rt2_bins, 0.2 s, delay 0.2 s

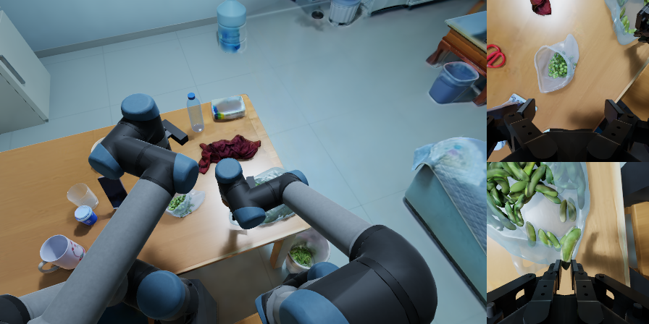R 278 20 102, 0 -4 -100, -100 -10 0, 13. L 328 226 299, -2 2 -100, -68 -73 0, 85. Camera -116 11 1027, 55 -3 -84, -6 -100 0

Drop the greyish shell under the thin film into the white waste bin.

0 131 80 128 129 128 115 216 128 128 128 128 128 128 0
